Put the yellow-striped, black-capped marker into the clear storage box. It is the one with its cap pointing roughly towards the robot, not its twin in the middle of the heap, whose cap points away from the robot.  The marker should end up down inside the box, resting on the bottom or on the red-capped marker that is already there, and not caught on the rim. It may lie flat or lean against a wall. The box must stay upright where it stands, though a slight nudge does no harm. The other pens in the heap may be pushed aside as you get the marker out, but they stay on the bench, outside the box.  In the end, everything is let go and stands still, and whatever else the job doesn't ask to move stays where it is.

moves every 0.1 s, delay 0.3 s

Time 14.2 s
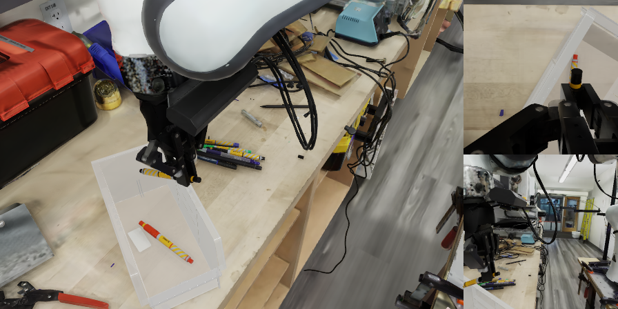C546 R481619349512599491443499418014e587515345

R484534484496505495490
R486536486496505496490
R488535487496505496490
R490534489497504498490
R490530491497503499490
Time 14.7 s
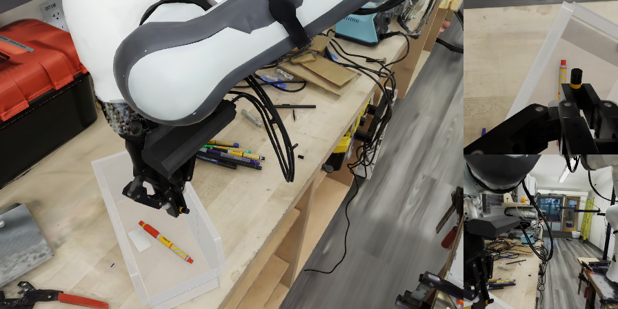C546 R476631344517598488439501421014e578523345

R489525492497502501490
R489518492498502501490
R489515493498502502490
R489513493498502502490
R490512493498502502490
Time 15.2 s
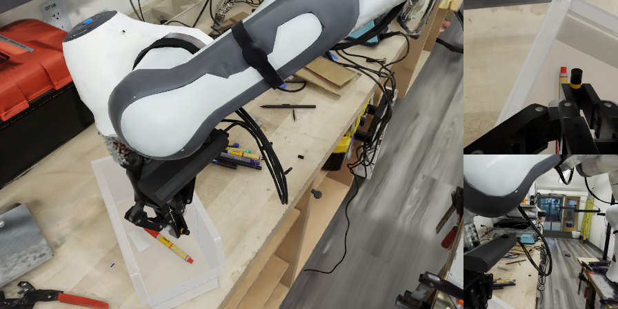C546 R476643343521597486437502422014e572530345

R490512493498501502490
R490509493498501502490
R490509493498501502490
R491509494498501502490
R491508494498501502490
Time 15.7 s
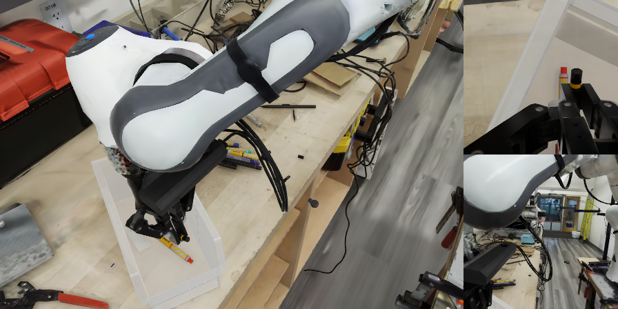C546 R476647342521597486437503423014e571532345

R491507494498501502490
R492507495498501502490
R492506495498501502490
R492505495498501502490
R492504495498501502490
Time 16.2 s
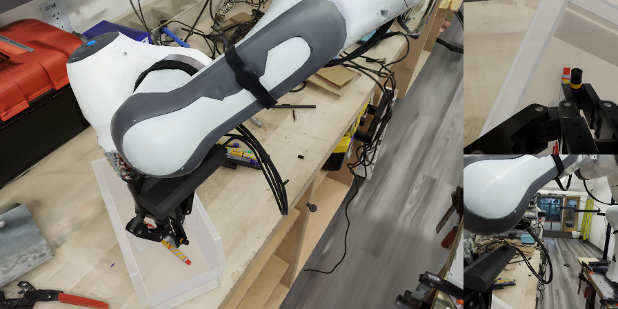C546 R476649342521597486437502423014e570533345

R492503495498501502490
R493503495
R495502496
R497501498
hold
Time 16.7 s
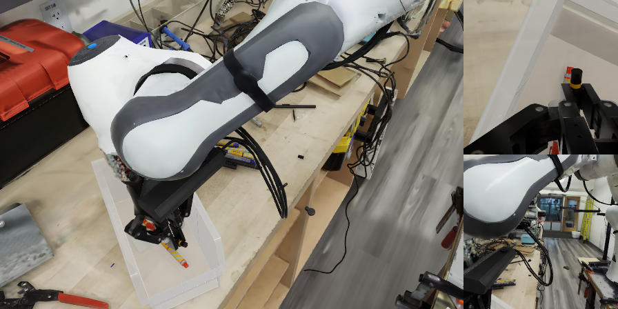C546 R475650342520597485436501423014e570534345

hold
hold
hold
R501500501500500500514
R501500501500500500509
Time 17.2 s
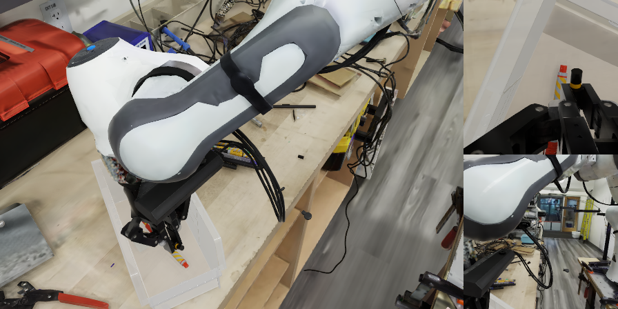C546 R473651341519597484436500423014e569534345

R501500501500500500509
hold
hold
hold
hold
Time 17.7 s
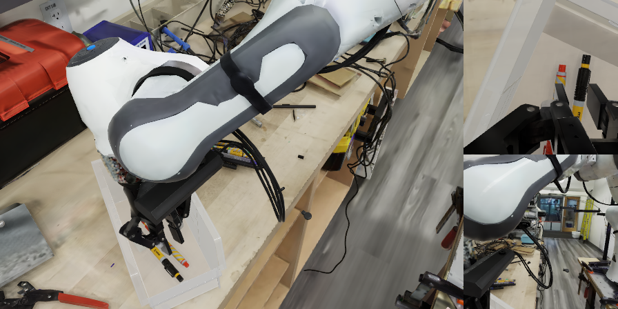C546 R473651341519597484436500423023e569534345

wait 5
R501489499
R501478499
R501456499500500500508
R502436499500500499508
R505420499500500498540
R506412500500500498540
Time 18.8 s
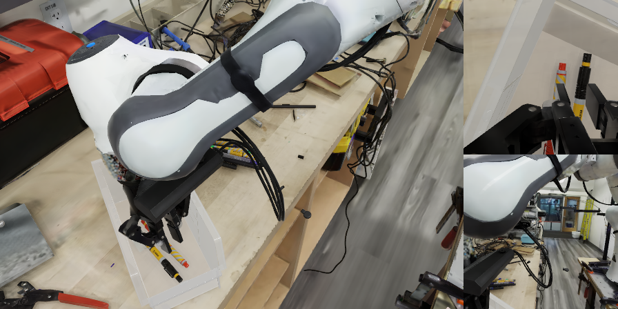C546 R473649341518597484436499423023e570533345

R507435500500501498540
R508461501500501497540
R508485500500502497535
R507498500501502496525
R506501499501502496516
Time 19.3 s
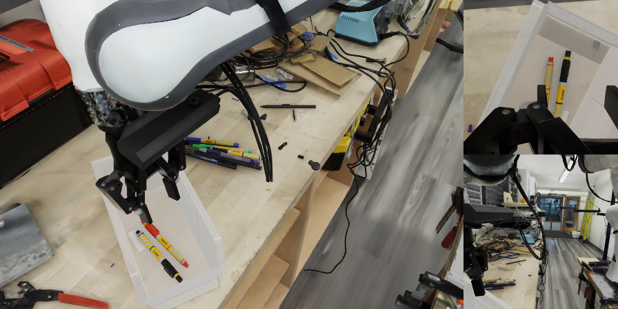C546 R472624341516597484437498422058e576526345

R506501499501502496506
R503500500
hold
R499498501
R498498502
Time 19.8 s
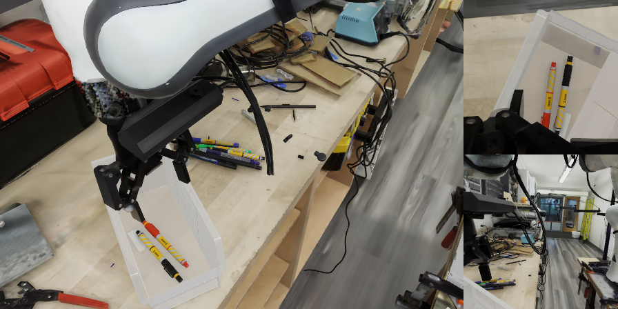C546 R474622341518597483436499423089e577524345

R498499502
R498500502
hold
hold
hold
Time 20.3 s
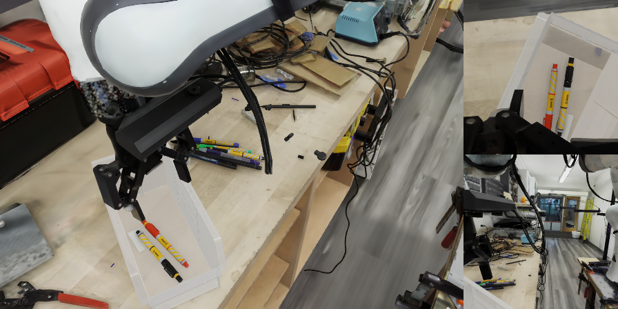C546 R474622341519597484435500424089e577525345

hold
hold
hold
hold
hold
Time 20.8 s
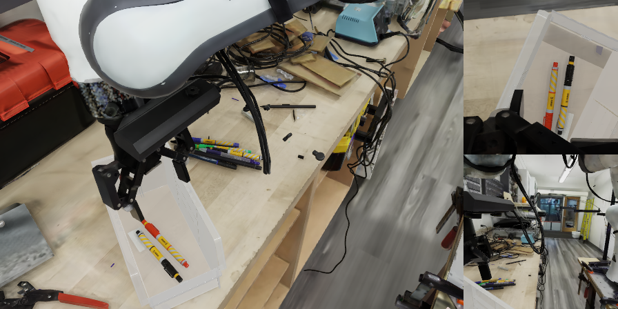C546 R473622341519597484436500423089e576525345

hold
hold
hold
hold
hold
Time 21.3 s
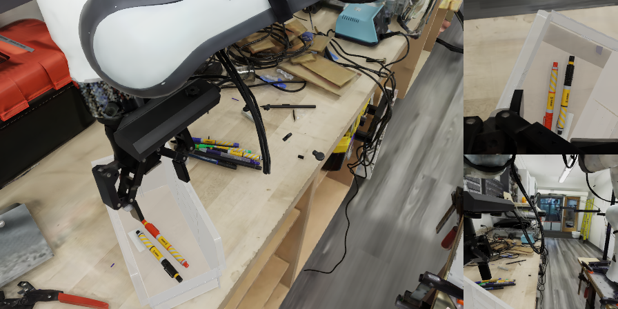C546 R473622341519597484436500423089e576525345

hold
hold
hold
hold
hold
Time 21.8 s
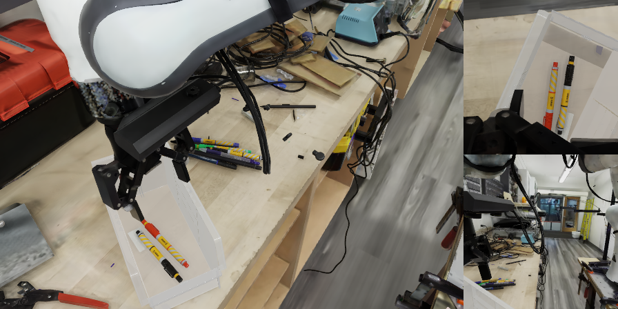C546 R473622341519597484436500423089e576525345

done
